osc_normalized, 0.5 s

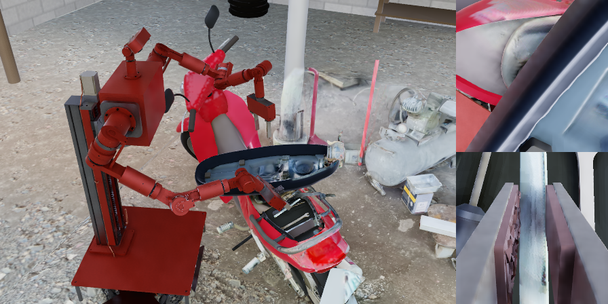R 643 -115 687, 63 28 -72, 48 -88 8, 10. L 519 266 816, 12 -1 -99, 63 -77 8, 85. Camera 548 -1556 1937, -9 82 -56, 99 11 0

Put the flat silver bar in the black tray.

[0.087, 0.000, -0.149, -0.011, -0.005, 0.010, 1.00, -0.004, -0.004, -0.002, 0.054, 0.002, -0.470, -0.81]
